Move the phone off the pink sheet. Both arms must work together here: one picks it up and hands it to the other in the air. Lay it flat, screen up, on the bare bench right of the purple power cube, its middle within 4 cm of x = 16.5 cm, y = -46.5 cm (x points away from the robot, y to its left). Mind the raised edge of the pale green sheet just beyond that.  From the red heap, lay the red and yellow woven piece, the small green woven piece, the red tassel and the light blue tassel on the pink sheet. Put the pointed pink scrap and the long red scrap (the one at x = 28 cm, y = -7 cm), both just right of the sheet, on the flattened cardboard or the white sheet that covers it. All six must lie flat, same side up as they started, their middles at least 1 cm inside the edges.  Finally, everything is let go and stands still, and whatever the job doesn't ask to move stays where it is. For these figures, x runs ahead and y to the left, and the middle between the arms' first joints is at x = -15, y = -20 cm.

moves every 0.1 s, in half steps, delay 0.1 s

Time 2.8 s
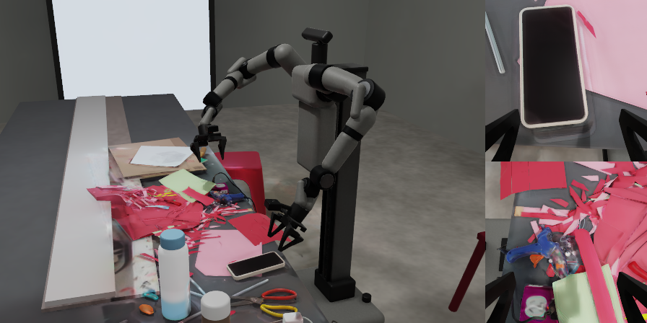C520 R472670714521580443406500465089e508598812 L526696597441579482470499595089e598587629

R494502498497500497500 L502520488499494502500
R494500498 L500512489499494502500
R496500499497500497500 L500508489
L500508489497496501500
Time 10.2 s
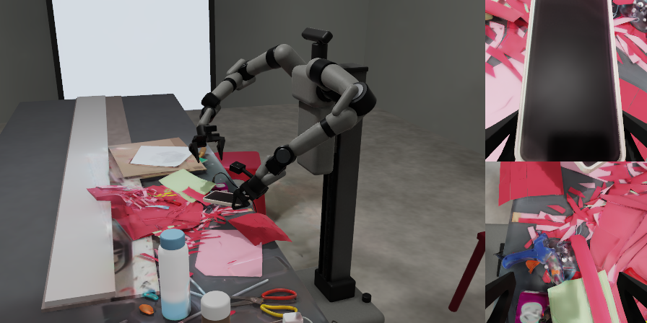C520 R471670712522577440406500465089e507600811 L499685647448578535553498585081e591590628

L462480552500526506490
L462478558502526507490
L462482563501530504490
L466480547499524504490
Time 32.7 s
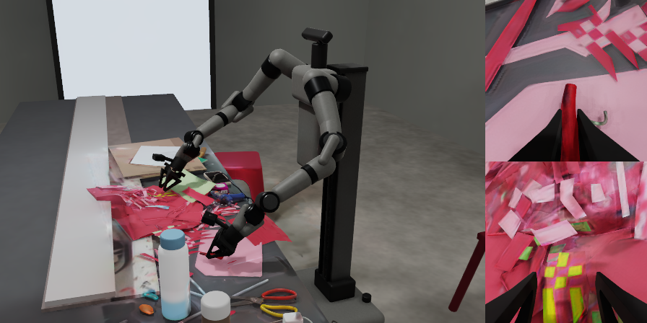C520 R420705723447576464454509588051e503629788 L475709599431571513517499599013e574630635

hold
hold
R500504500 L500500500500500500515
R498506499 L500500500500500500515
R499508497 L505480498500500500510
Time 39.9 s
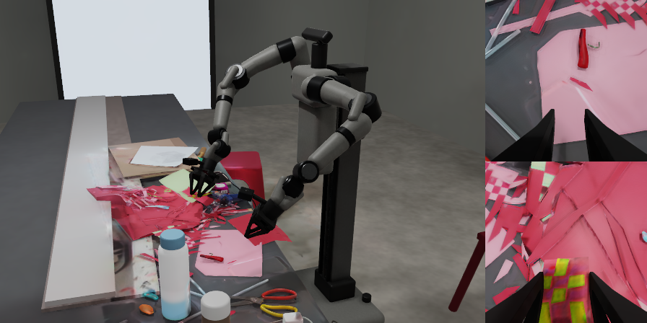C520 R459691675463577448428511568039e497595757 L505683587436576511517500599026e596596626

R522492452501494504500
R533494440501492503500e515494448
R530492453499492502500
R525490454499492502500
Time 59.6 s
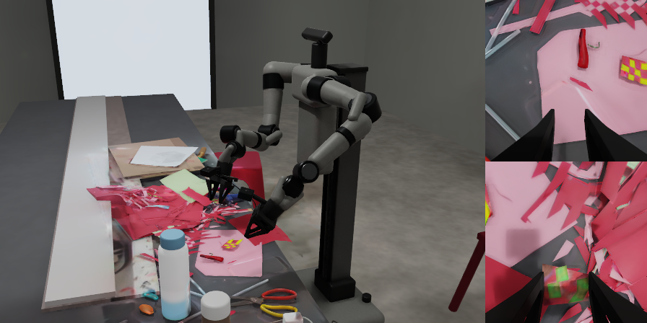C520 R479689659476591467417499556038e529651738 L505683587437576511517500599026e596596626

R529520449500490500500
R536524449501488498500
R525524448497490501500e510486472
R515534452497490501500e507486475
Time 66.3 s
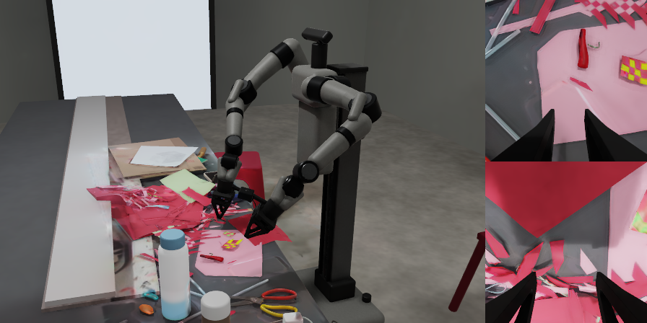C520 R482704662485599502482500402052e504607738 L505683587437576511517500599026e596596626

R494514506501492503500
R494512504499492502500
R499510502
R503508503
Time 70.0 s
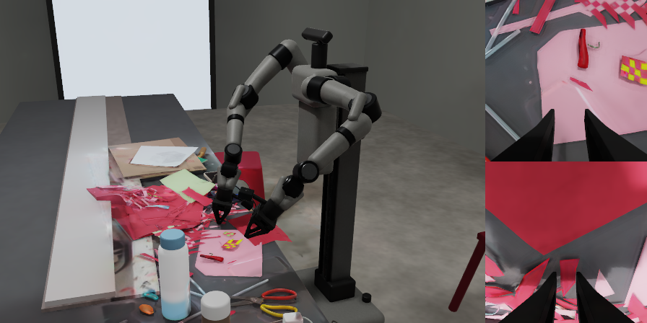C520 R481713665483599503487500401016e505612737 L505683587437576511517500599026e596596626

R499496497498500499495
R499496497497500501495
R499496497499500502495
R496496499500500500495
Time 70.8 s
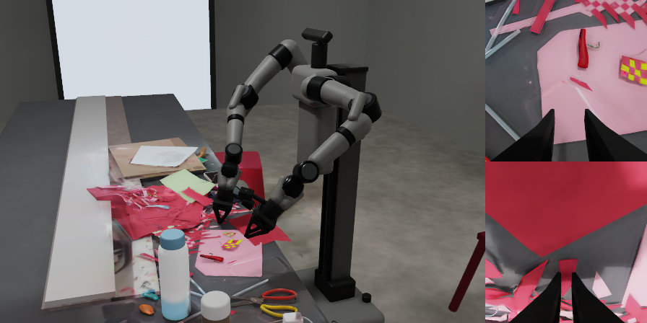C520 R481713665483599502488499401009e505611738 L505683587437576511517500599026e596596626

R501472504 L500500500500500500516
R498446510500502500500 L500500500500500500516
R493424514 L500500500500500500511
R487422519
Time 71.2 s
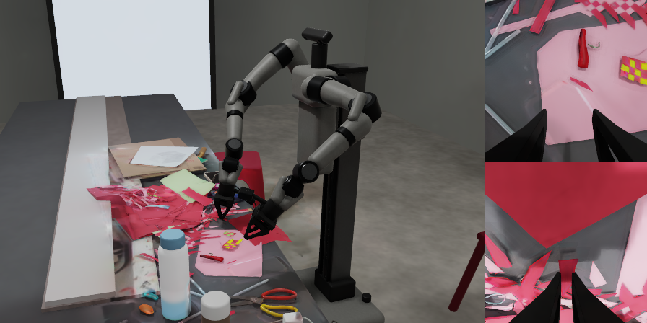C520 R483708665485599500488499401009e503609739 L505683587437576511517500599040e596596626

R488422521501504503500
R488448515
R486454527 L491502512
R488446538502504501500 L482502525
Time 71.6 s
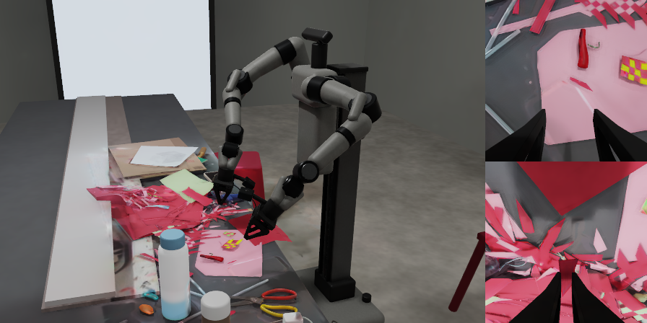C520 R482695669483599501488499401009e499598746 L505683587437576511517500599042e596596626

R482434549501506503500 L477504534
R481456534501506503500 L481502523
R480476544 L478502526499500502500
R481484559 L469502538
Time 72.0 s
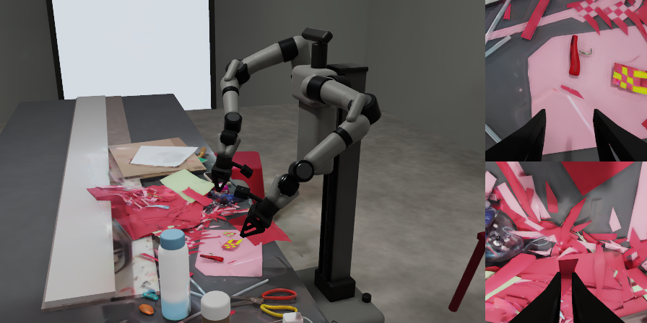C520 R480686676483599502485500401009e497590754 L502684591436576511517500599042e595597626

R477482575500504500500 L459502553501502504500
R476486553 L474502535
R483494553 L476504532
R487498559499502502500 L471504538
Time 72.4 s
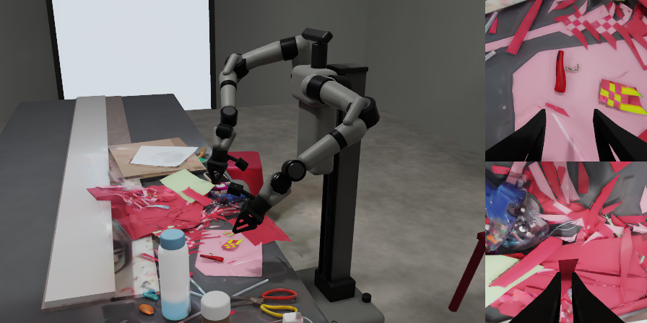C520 R476683687483599503482500402009e497586763 L496685598435575512517499599042e594600626

R484498573 L457500553501502503500
R480498555 L470502540
R480494550499504502500 L473502533
R483496558 L469504540499500502500
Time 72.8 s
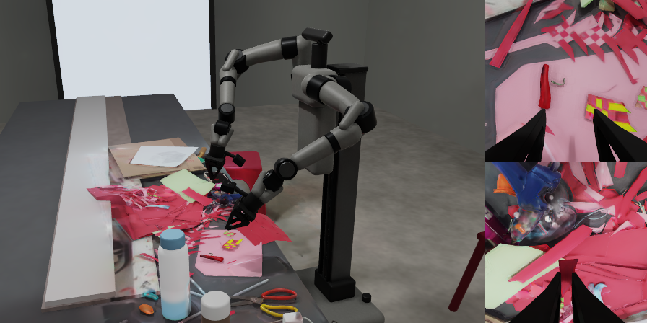C520 R473683699483598504481500402009e497582771 L491685606435575512517499599042e593604626

R482500574 L458500551
R479498556500504500500 L470502540
R482494549e508492541 L472502535499500502500
R486496555498500499500e511490545 L469502540499500504500
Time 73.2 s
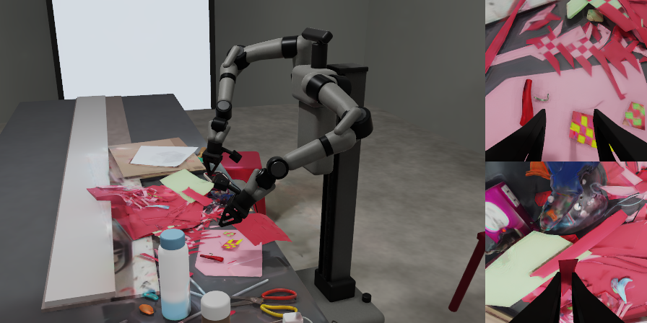C520 R470684711484599504479501402009e499580779 L485686613434574512517499599042e591608626

R482500572500504500500 L460502551
R479498552 L472502543
R483498553 L470498536
R484494556 L467500539499500502500
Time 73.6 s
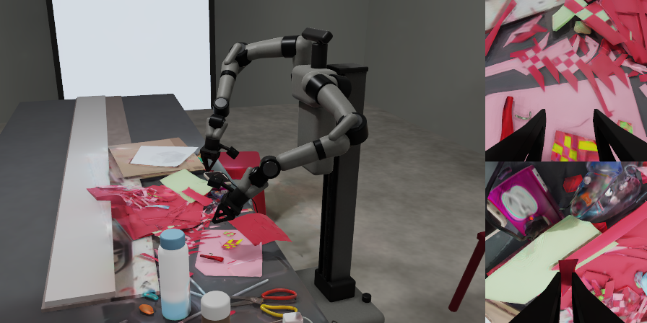C520 R468684722484599505477501403009e501578786 L479687621433573513517499599042e588613627

R479496575499502502500 L459500549
R479496556 L473502539501502503500
R482496551 L472500537
R479496556497502501500 L467500539499500504500
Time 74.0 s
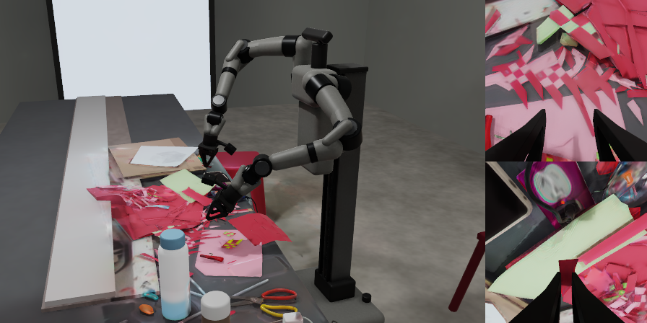C520 R465684733484599504477501403009e504575792 L474688629432573513517498598042e584618629

R476498577 L461502550
R478498560 L474502537
R480496555 L473500533
R479496558499502502500 L467502533499500504500
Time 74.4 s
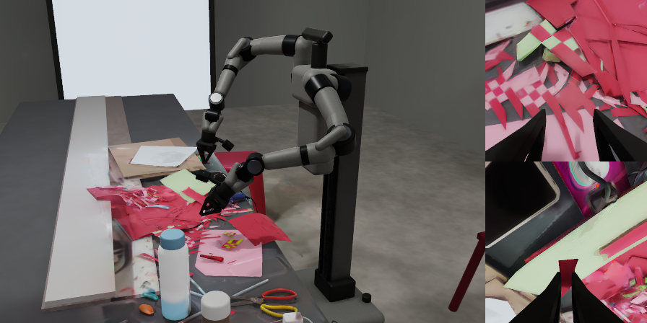C520 R463684744484599504476500403009e507574798 L468688637431571514518498598042e580623631

R476498577 L461504543
R477498564501506503500 L474504537
R482496555 L472500530
R481496559 L467502533
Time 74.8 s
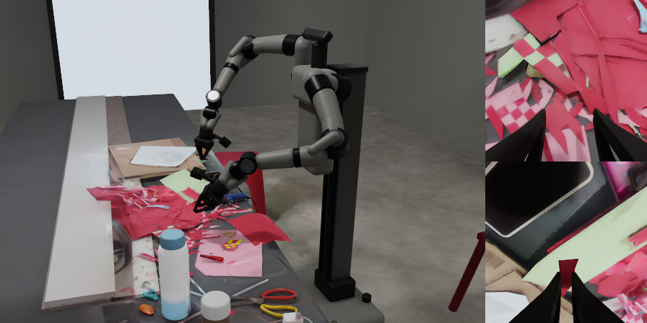C520 R459684755484599504474500403009e510573802 L462689645430570515518498598042e575627634

R476496577502504501500 L463506542499498502500
R479496563501506503500 L473502539
R483498553e513504522 L474504531
R482500562500502500500 L469504533497500501500
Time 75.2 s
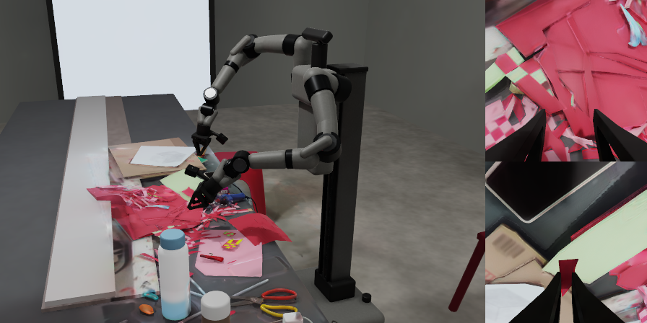C520 R456683767484599505473500404009e512572805 L456690652429569514518498598042e570631638

R479502580 L463504544
R484502560 L473500539
R486502550 L473500533499500502500
R483502558498502499500 L468502535
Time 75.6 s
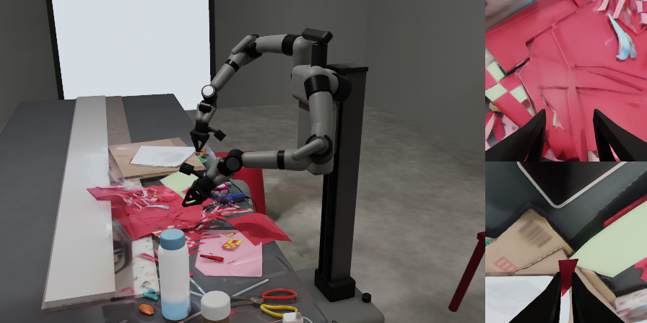C520 R453683779484599505472501404009e515572808 L450690660429569515518498598042e565634642

R477502575 L463508544499500502500
R486502557 L471500538e478526530
R488514551500504500500 L470500536e477526534
R485524552499504502500 L464506546499498502500
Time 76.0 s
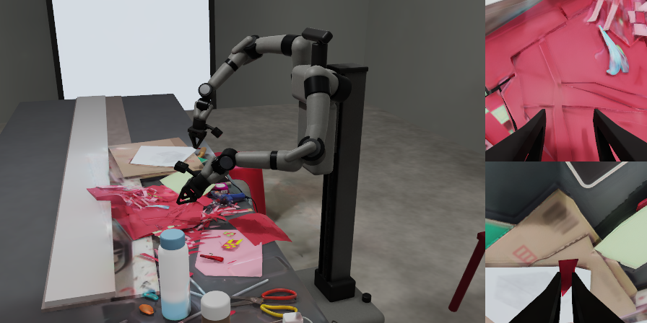C520 R450684791484599506470501405009e515574809 L444691666428568513518499598042e559637647

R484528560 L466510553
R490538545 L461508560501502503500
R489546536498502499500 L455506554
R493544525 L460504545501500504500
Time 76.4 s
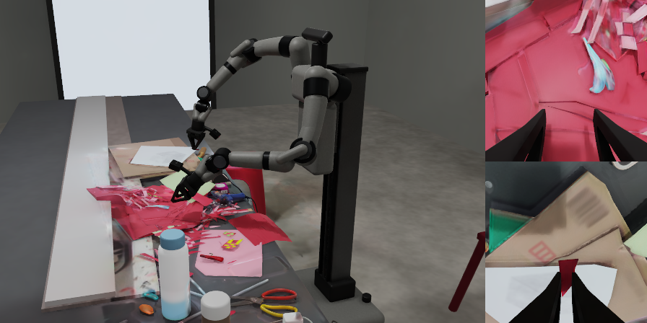C520 R446689801483598506468500405009e513578809 L438694675428568514518499598042e553641655

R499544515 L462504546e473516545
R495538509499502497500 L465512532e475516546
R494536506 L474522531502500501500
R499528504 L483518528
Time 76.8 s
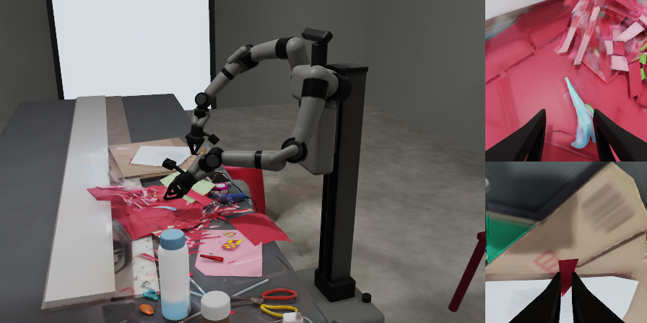C520 R445696805484598506467500406009e510583808 L431694682426566513518500598042e547642662

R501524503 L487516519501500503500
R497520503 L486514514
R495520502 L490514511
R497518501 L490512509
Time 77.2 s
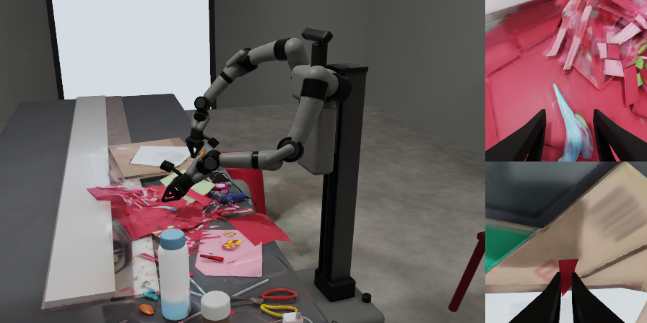C520 R445701806485599506467501406009e508587806 L428698686426565514518500598042e544643667

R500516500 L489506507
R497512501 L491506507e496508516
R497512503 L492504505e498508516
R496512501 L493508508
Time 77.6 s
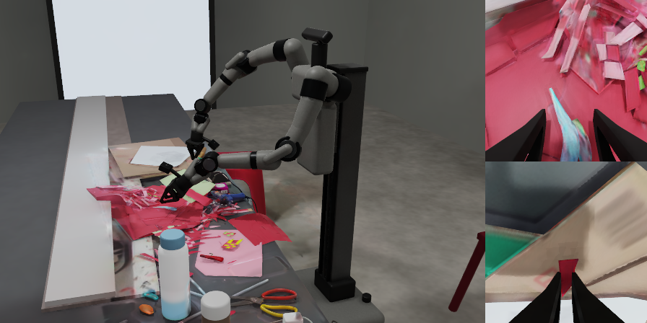C520 R445703807485599506467501406009e507589806 L426699687425565513517500598042e542643669

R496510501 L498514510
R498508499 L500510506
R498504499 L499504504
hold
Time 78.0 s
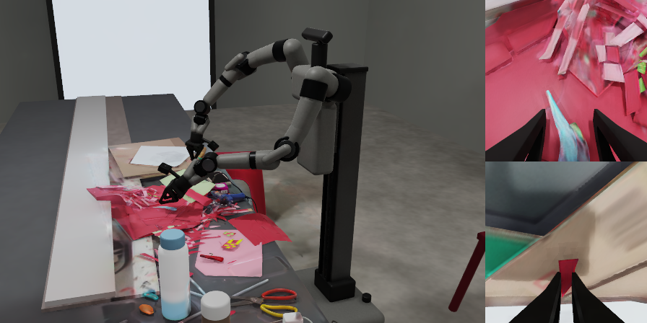C520 R445705807485599506467501406009e507590805 L425701688425565513517500598042e542643671

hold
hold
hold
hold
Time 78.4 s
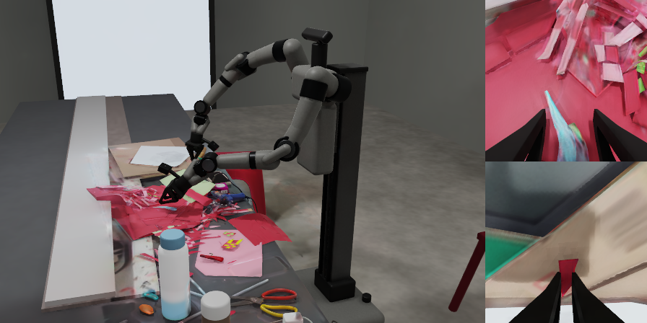C520 R445705807485599506467500406009e507590805 L425701688425565514518500598042e542644671

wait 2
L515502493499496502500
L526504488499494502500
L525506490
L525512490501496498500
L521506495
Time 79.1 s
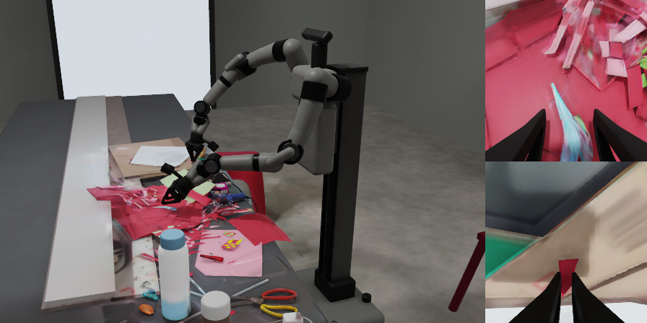C520 R445705807485599506467500406009e507591805 L428701686424564512515500599042e545646670

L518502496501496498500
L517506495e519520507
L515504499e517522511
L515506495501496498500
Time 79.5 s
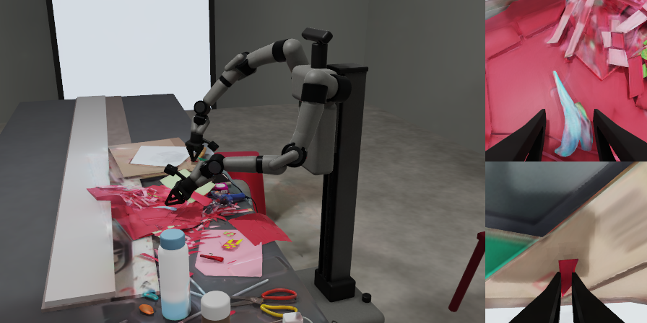C520 R445705807485599506467500406009e507591805 L431701686424564511513500599042e548648669

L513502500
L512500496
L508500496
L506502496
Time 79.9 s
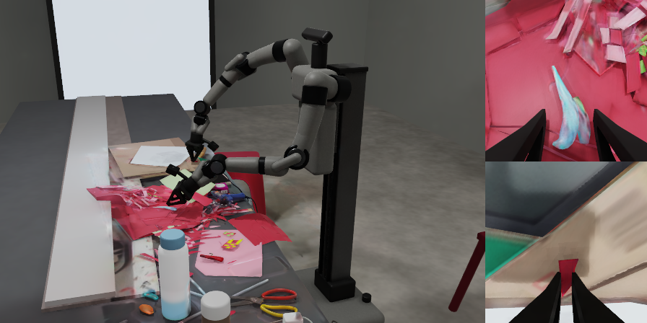C520 R445705807485599506467500406009e507591805 L432702686424564511513499599042e550650670

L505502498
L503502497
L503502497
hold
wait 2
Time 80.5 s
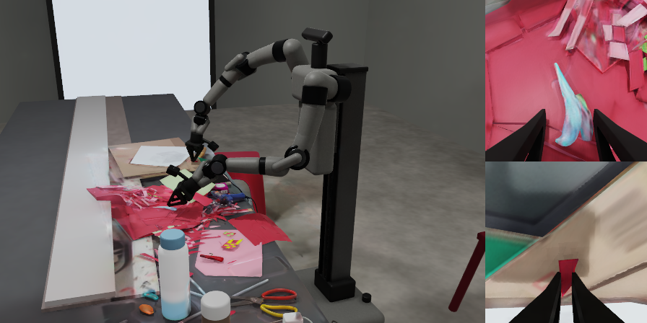C520 R445705807485599506467500406009e507591805 L433702685424564510512499599042e551651670

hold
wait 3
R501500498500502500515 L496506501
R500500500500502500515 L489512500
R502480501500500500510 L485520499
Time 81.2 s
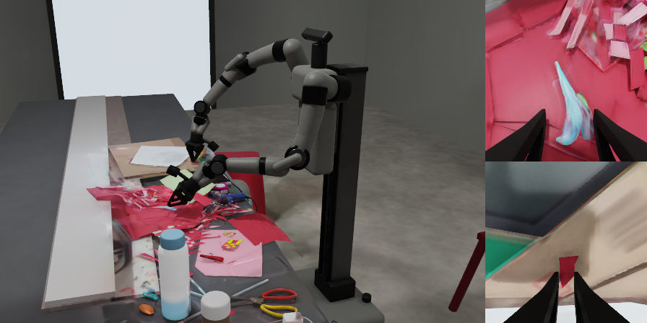C520 R445705807485599506467500406018e507590805 L433703685425565510512499599042e551650670

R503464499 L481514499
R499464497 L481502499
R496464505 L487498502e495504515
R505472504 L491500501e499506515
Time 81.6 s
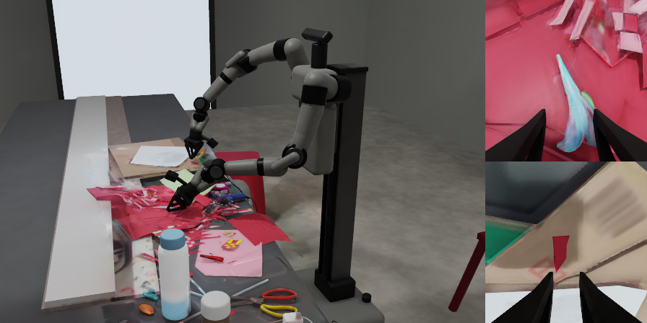C520 R444700806483598505467499406023e508587806 L432707684425565509511499599042e549650672

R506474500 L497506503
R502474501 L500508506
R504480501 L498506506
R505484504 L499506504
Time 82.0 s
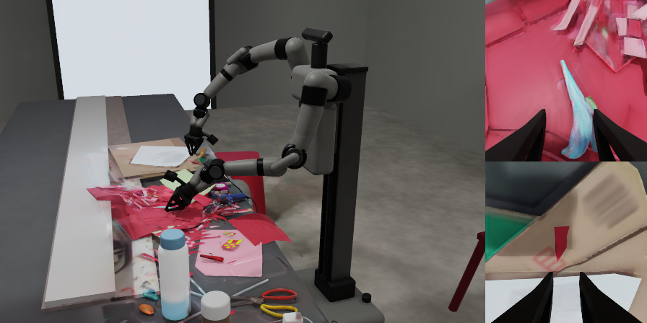C520 R444696806483598505467499406023e509584807 L431707684424565509511499599042e548651673

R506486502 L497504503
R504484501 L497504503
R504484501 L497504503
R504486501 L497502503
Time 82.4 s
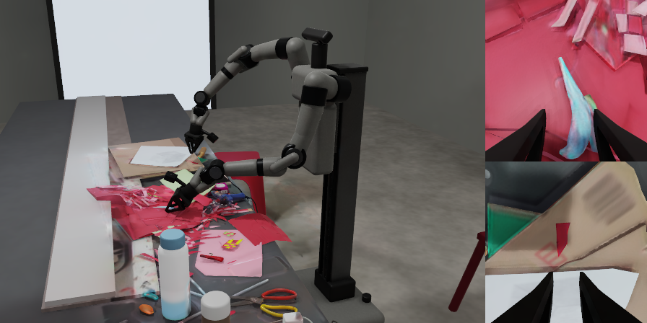C520 R444694806483598505467499406023e510583808 L431708684425565509511499599042e548650673

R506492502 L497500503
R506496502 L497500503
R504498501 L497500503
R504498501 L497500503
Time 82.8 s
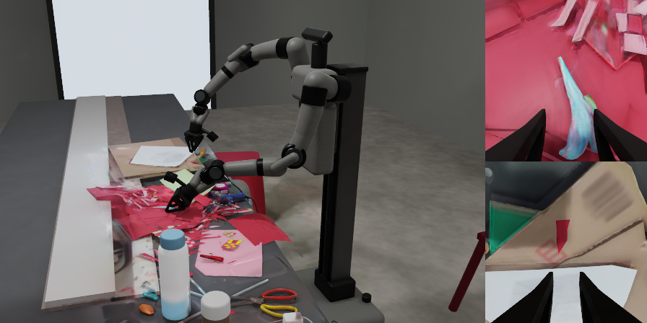C520 R444693806483598505467499406023e510582808 L431708684425565509511499599042e548650674

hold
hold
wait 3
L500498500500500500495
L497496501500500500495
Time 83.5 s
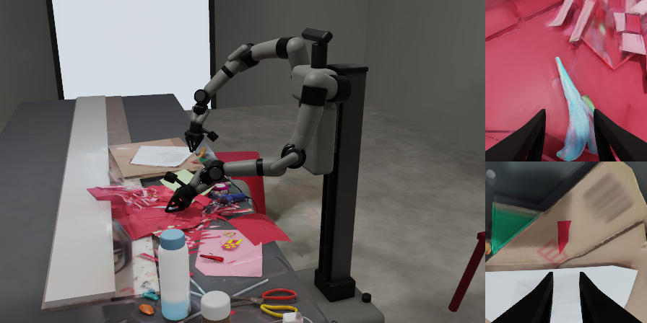C520 R444693806484599505467500406023e511582808 L431708685425565509512499599042e548650674

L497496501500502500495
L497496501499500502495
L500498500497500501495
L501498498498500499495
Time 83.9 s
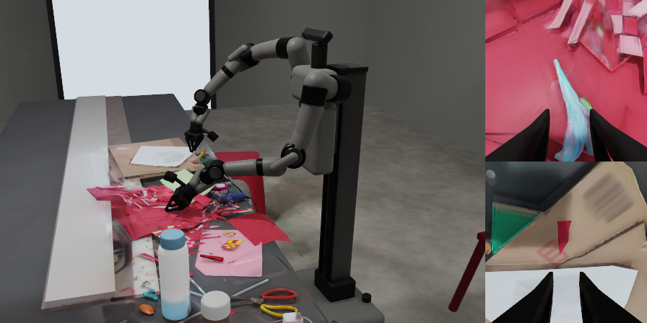C520 R444693806484599505467500406023e511582808 L430708685424565510512499599034e548650674

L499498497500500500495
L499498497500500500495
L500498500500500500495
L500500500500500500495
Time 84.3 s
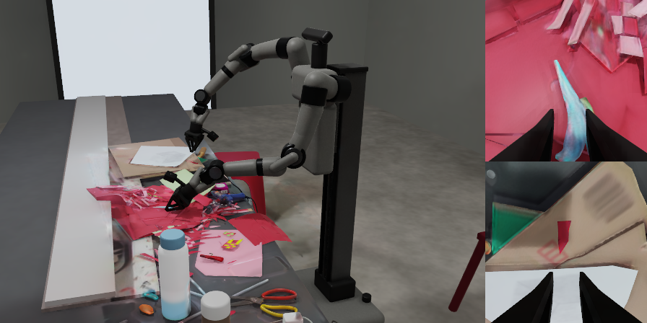C520 R444693806484599505467500406023e511582808 L430708685424565510512499599028e548650674

L498498499500500500495
L500498500500500500495
L500498500500500500495
L500500500500500500495
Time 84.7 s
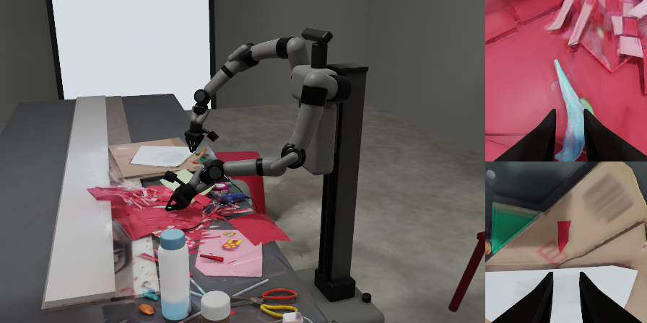C520 R444693806484599505467500406023e511582808 L430708685424565510512499599024e548650674

L500500500500500500508
R500500500502500501505 L506488496
R500500500502500501505 L513480492
L524466485
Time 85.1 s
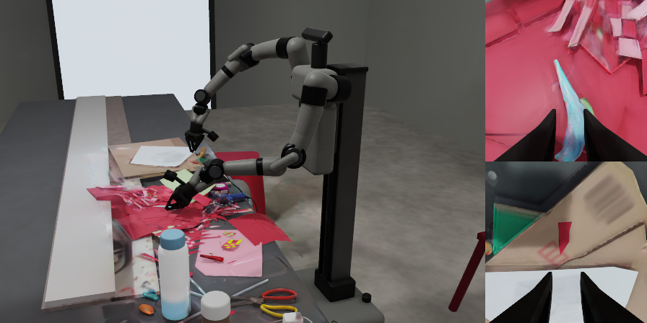C520 R445693806484599506467500406025e511582808 L430705684424564510513499599024e549651673

R497498503 L537466481
R497498503 L546468472
L551468465
L554478458e556518474
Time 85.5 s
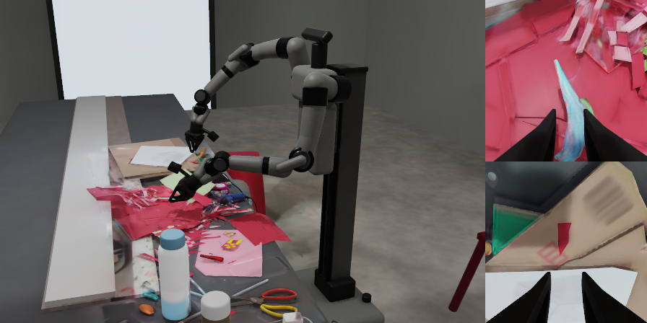C520 R445693806484599506467500406027e511581808 L436696681424564511513499599024e555652667

L556486452e558518476
R504480484500494500500 L557498448
R509458469499488502500 L556506450
R509454446499484504500 L551510455
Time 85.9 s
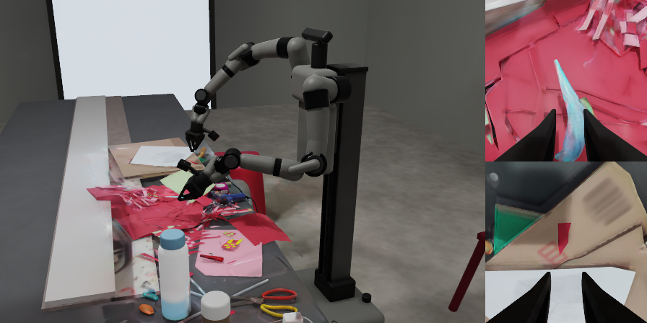C520 R446691804484599505469500405027e511580809 L445692671423563509512500599024e565654662

R511462436501486503500 L543510463
R515474431502486501500 L539508469
R516486427499488502500 L538506467
R513494424499490502500 L537506469
